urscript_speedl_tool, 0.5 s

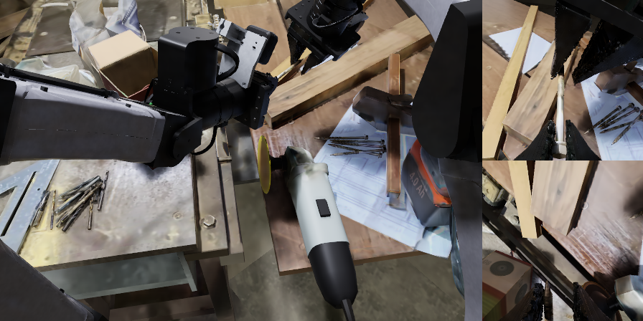R 77 404 543, -31 93 21, 69 37 -62, 23. L 21 397 488, 61 34 71, 76 -1 -65, 10. Camera 567, -4 77 64, 100 6 0

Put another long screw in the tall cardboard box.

speedl(in_tool([0.027, 0.007, -0.042, 0.06, 0.07, -0.23]), a=5) # right
rq_move(194) # right
speedl(in_tool([-0.080, -0.013, -0.092, -0.03, -0.54, -0.01]), a=5) # left
rq_move(255) # left
